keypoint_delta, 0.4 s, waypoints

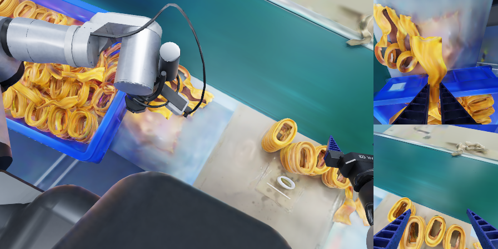R 403 657 124, 13 60 79, 99 -1 -15, 103. L -110 707 248, -6 100 3, -51 0 -86, 19. Camera 870, 0 97 25, 100 0 0

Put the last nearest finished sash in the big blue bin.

L480498519512499516490499485
